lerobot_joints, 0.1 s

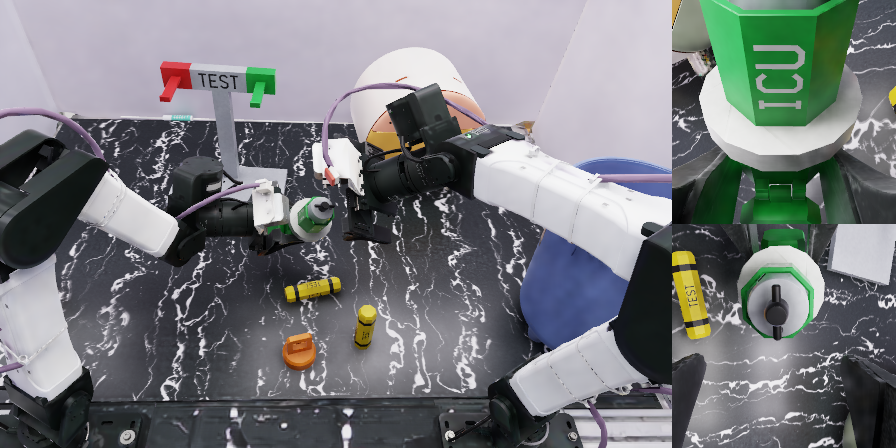R joints 32 76 62 -32 -30 -62, 278 -66 189, 25 74 -63, 88 9 46, 85. L joints -29 102 39 45 48 42, 324 5 97, 21 -96 -19, -88 -10 -47, 46. Camera -254 -10 708, 69 -6 -72, -2 -100 6
{"right_j1.pos": 32.0, "right_j2.pos": 75.7, "right_j3.pos": 61.6, "right_j4.pos": -32.0, "right_j5.pos": -30.1, "right_j6.pos": -62.5, "right_grip.pos": 97, "left_j1.pos": -28.9, "left_j2.pos": 102.5, "left_j3.pos": 39.4, "left_j4.pos": 44.6, "left_j5.pos": 47.5, "left_j6.pos": 42.1, "left_grip.pos": 52}

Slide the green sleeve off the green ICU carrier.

{"right_j1.pos": 37.0, "right_j2.pos": 78.6, "right_j3.pos": 61.5, "right_j4.pos": -25.3, "right_j5.pos": -28.5, "right_j6.pos": -61.5, "right_grip.pos": 97, "left_j1.pos": -28.6, "left_j2.pos": 102.5, "left_j3.pos": 39.3, "left_j4.pos": 44.7, "left_j5.pos": 47.3, "left_j6.pos": 42.0, "left_grip.pos": 40}
